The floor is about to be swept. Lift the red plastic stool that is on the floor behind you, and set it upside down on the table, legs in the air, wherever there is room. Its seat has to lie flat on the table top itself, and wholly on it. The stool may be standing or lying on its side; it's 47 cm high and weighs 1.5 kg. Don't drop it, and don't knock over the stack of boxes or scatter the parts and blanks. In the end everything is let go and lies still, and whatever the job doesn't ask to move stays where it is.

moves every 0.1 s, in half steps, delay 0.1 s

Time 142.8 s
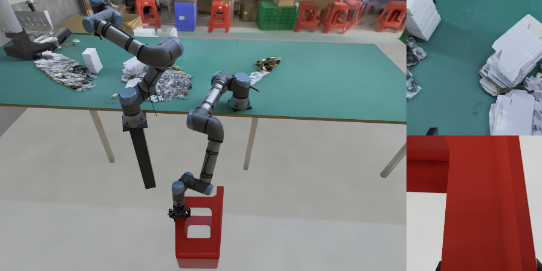C544 R466893449500598480400499495071 L345673658486587546597502526088

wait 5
R502494498502500502490
R504486499503500505490
R508466493508500510490
R513448488513500515490
R515422477520498523490
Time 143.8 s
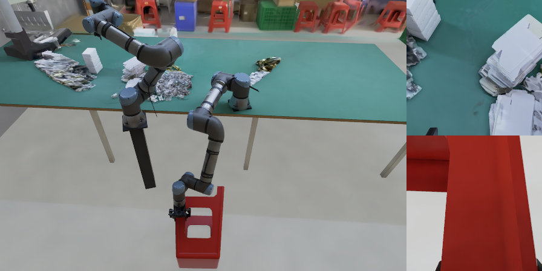C544 R467893449499598482400498495071 L345673658486587546597502526088

R518400463522496529490
R521388451525494536490
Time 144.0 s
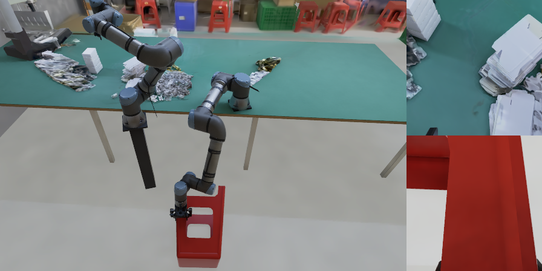C544 R468889448496599486400495494071 L345673658486587546597502526088

R525380442529490539490
R532382435530490541490
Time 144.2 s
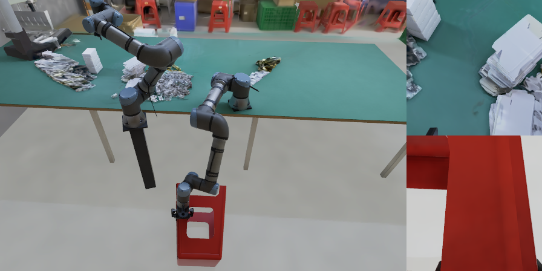C544 R470884446489599491401488492071 L345673658486587546597502526088

R539384433530490543490
R547392430530490543490
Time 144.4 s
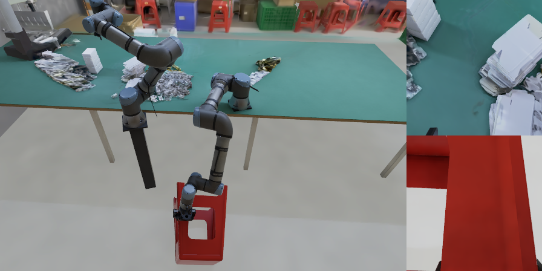C544 R472877443481598497402481489071 L345673658486587546597502526088

R554396428529490545490
R561406425527492545490
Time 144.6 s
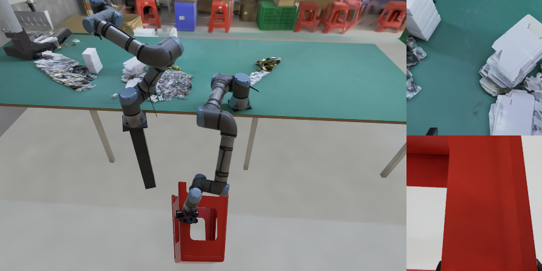C544 R475872439473596504405474485071 L345673658486587546597502526088

R567414424527492545490
R573408424527492545490
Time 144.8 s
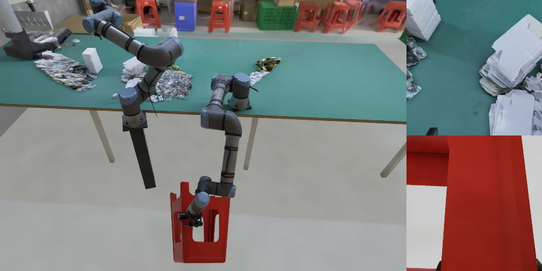C544 R477868436467594508407468482071 L345673658486587546597502526088

R577402426525492544490
R577386435524492540490
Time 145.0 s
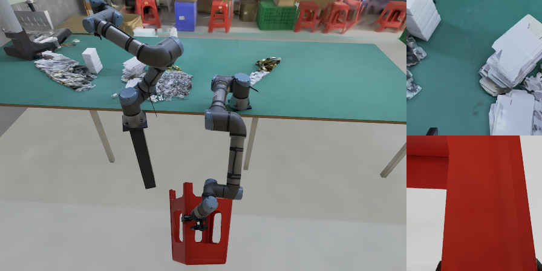C544 R483862431456589514411460477071 L345673658486587546597502526088

R572366440519494535490
R564336456513498525490
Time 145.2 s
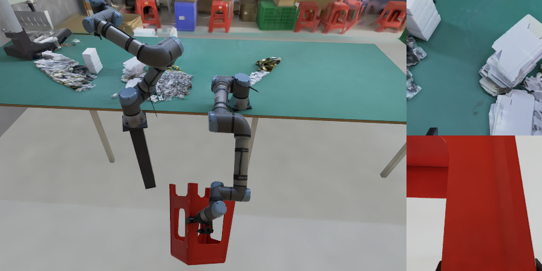C544 R487856427449584518415454473071 L345673658486587546597502526088

R558308467506500518490
R564286477502500511490
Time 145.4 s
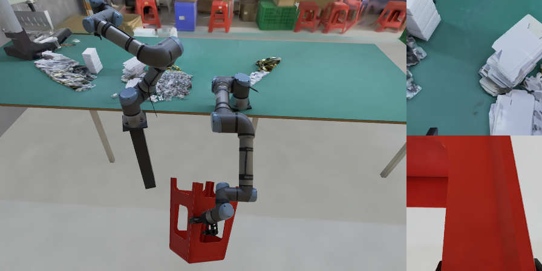C544 R492849425444580521418451470071 L345673658486587546597502526088

R573282491499500506490
R588286500
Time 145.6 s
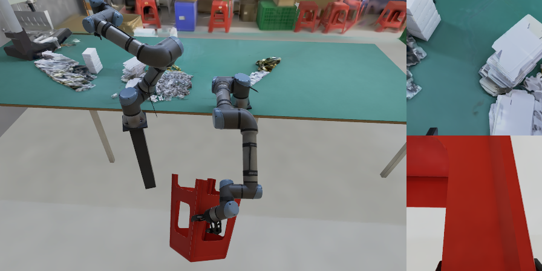C544 R494840423442579522419449470071 L345673658486587546597502526088

R599290505498496502490
R605306506
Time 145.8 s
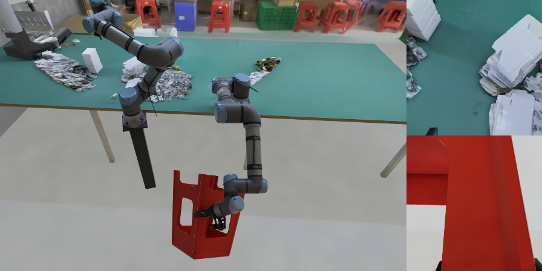C544 R499827423442578522420449470071 L345673658486587546597502526088

R605322508498494502490
R592350509498494502490
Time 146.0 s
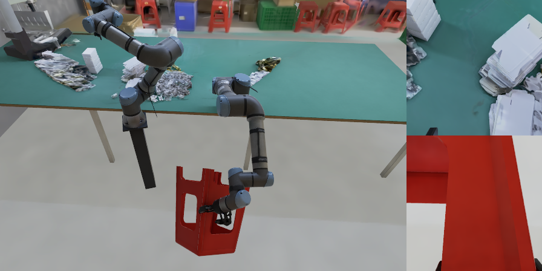C544 R507813424442578521420449469071 L345673658486587546597502526088

R582374509498494502490
R562402507498494502490
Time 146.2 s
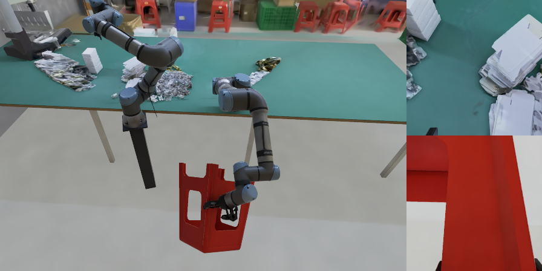C544 R513804424441578520420449468071 L345673658486587546597502526088

R548424504
R531446500
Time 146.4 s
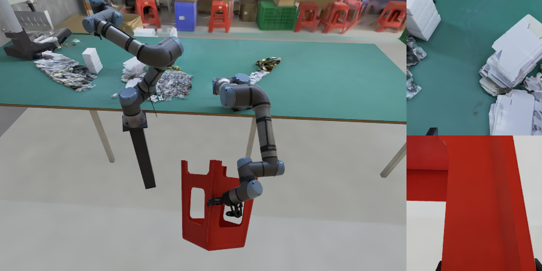C544 R517798425441578520421448467071 L345673658486587546597502526088

R518462500
R509474498
